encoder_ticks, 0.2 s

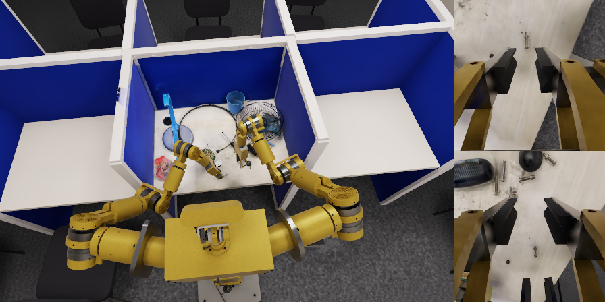R joints -47 98 87 -67 -5 111 91, 458 -145 59, 0 0 -100, -94 -34 0, 32. L joints -122 -108 -80 75 0 -97 -146, 403 -26 59, 11 -28 -95, -92 -39 1, 23. Camera -176 -34 1444, 46 -3 -89, -10 -100 -2
1510,3160,3037,1284,1990,3308,3087,32,655,820,1143,2903,2049,940,392,23

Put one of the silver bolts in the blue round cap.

1508,3153,3039,1278,1991,3309,3086,34,639,829,1168,2885,2024,945,370,22
